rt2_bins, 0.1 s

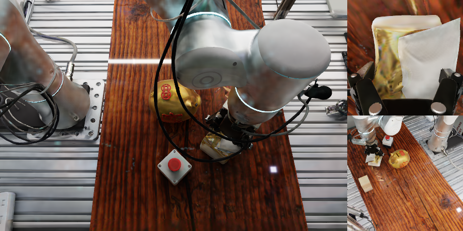R 508 -107 43, -2 0 -100, 81 -59 -1, 80. Camera 361 -312 725, -1 37 -93, 100 1 -1

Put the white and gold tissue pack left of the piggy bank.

0 128 128 128 128 128 128 147
